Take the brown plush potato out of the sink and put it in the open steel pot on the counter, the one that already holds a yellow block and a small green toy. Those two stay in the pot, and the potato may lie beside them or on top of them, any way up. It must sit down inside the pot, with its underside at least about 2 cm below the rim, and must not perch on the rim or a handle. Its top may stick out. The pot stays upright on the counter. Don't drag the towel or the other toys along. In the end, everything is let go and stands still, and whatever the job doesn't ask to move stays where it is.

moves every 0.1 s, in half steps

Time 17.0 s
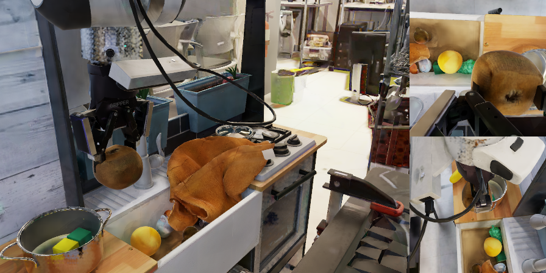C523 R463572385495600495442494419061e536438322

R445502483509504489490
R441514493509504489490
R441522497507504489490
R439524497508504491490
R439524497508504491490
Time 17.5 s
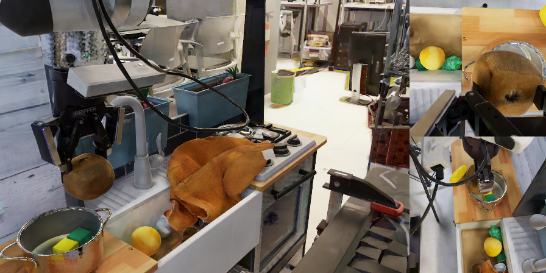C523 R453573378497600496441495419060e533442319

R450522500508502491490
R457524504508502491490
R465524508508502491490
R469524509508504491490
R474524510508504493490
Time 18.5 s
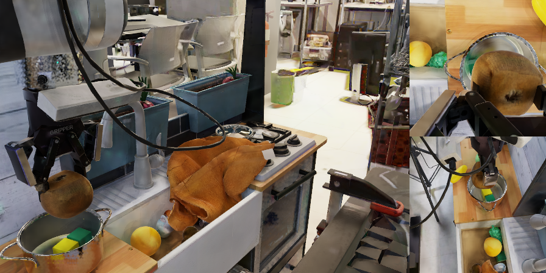C523 R446579375498600497441496419060e528449318

R481512508507502494490
R484508509507502494490
R484506509507502494490
R486506510507502494490
R486506510507502494490
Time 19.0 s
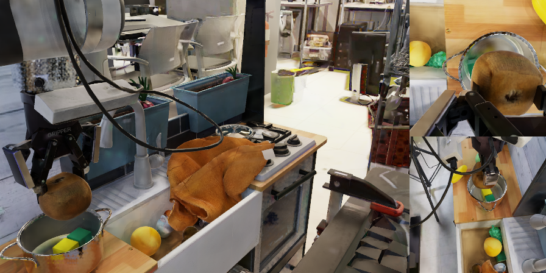C523 R446579375498600497441497419060e528451318

R486506510505502494490
R486502510505502496490
R490498509
R496496507
R499496504
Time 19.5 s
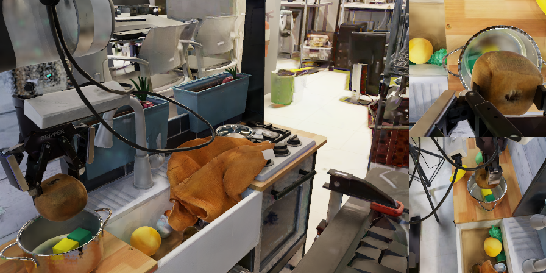C523 R443580376500600500440500420060e527454318

R502496501
R504498501
R504498499
R503500497
R503500497
R503500497
R503500497
R503500497
R503500497
R503500497
R503500497
hold
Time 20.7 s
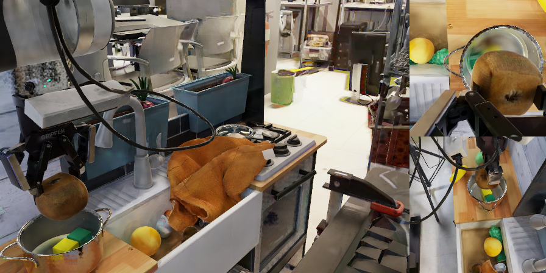C523 R444580377501600500440500420060e527454318

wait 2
R499496498
R499496498
R498502499
R495508497
R495510497
R493516496
R493520496
R491522497
R489526497
R487528500
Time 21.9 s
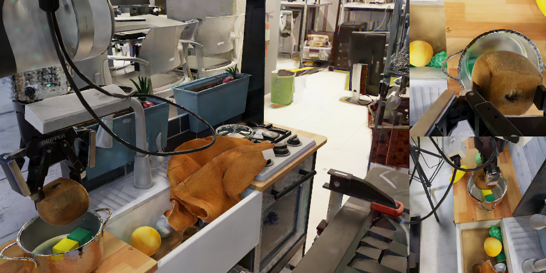C523 R445582375502600499440501420060e526454317

R485528500
R482528503
R480530504
R478528504
R476530505
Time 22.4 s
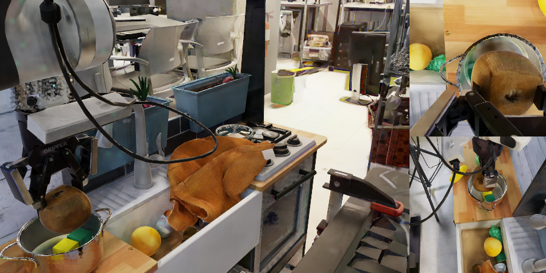C523 R445585374503600499441501420060e526456317

R475530506
R475528507
R475530507
R475532507
R475530507500502506490
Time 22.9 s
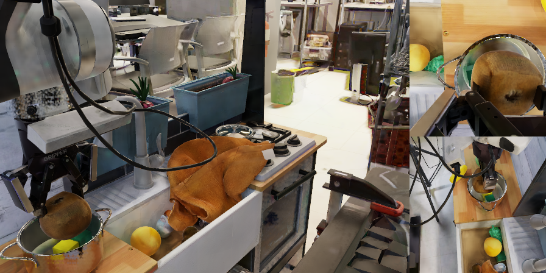C523 R445588374503600500441502419060e525458317

R474532510500502506490
R474532510500502506490
R476530509499504504490
R476530509497504505490
R476532509497504505490
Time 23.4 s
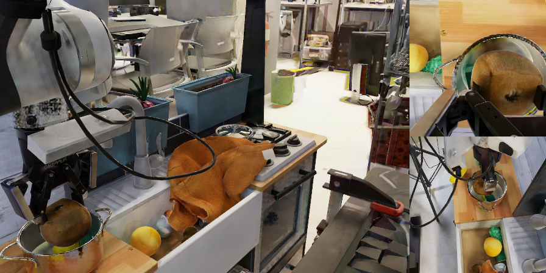C523 R445591374503600500441502419060e525461318

R476530509498502507490
R476530509498502507490
R475532507498502507490
R475530507498502507490
R476530509498502507490
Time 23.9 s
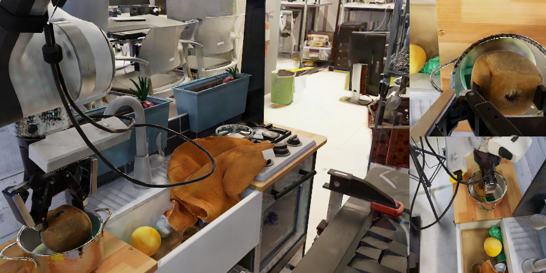C523 R444594374503600500441502419060e524463318

R476532509498504507490
R476530509498504507490
R476532509498504507490
R500500500500500500490
R500500500
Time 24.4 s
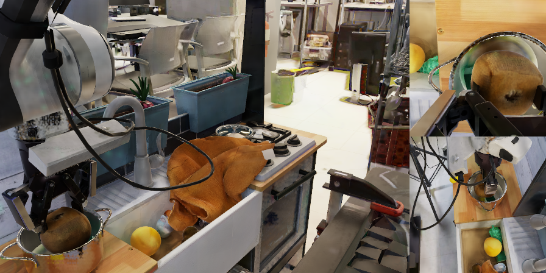C523 R444595375503600500441502419060e524464319

hold
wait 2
R502502499500500500528
R502502499500500500529
R502502499500500500528
R500500500500500500521
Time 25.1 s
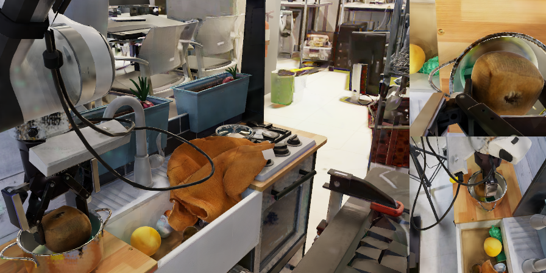C523 R444595375503600500441502419081e524464319

R500500500500500500512
hold
hold
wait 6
R498476501
R498452501
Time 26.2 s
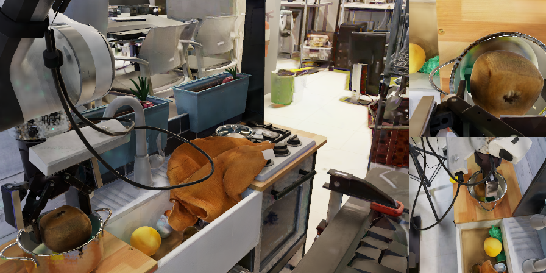C523 R444594375503600501441502419089e524463318

R499414498
R503384497
R509370495
R515366495
R519408494
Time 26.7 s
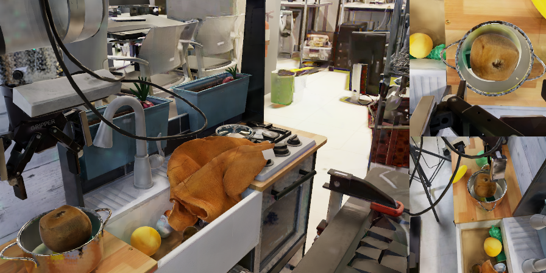C523 R441574376501600501442501419089e527452317

R521450494
R519486494
R518504497
R511506501
R502500501
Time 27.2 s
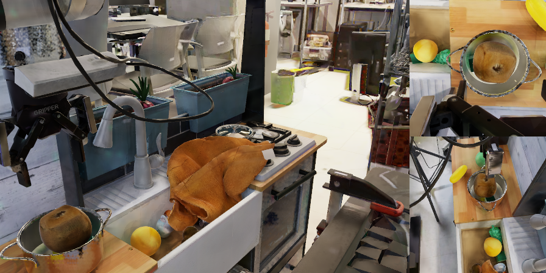C523 R445571374503600500441502419089e529447316

R495496504
R493496504
R493496504
R492496502
R492498502
R494498502
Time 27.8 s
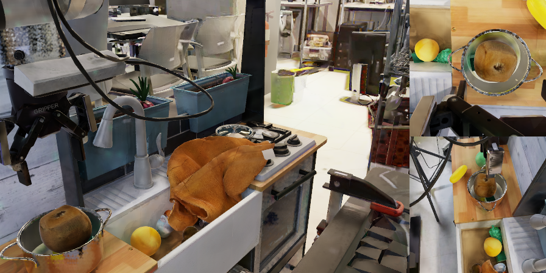C523 R444570375503600501441502419089e529447315

R496500501
hold
hold
hold
hold
